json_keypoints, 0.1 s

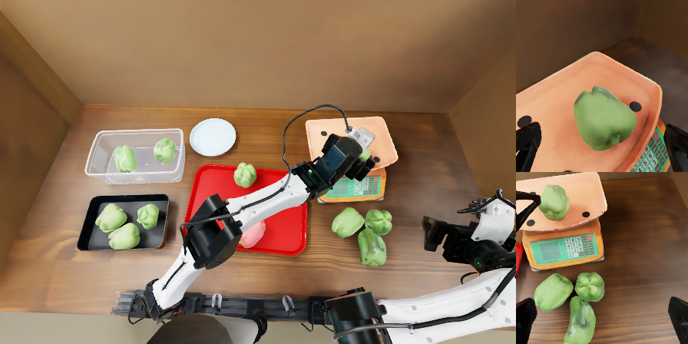R 169 -420 312, 76 -7 -64, -10 -100 -1, 95. L 413 -279 232, 69 -62 -37, -66 -75 0, 91. Camera -4 -12 845, 48 2 -88, 3 -100 0
{"right": {"points": [78.0, -411.8, 388.9, 174.9, -362.6, 312.1, 163.9, -477.2, 311.1]}, "left": {"points": [329.2, -204.8, 276.4, 375.5, -320.4, 231.7, 449.5, -237.3, 232.0]}}

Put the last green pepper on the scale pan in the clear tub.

{"right": {"points": [78.1, -411.8, 388.7, 175.0, -362.0, 312.0, 164.1, -477.5, 311.0]}, "left": {"points": [330.7, -205.5, 274.3, 377.2, -321.3, 229.6, 451.6, -236.8, 230.1]}}
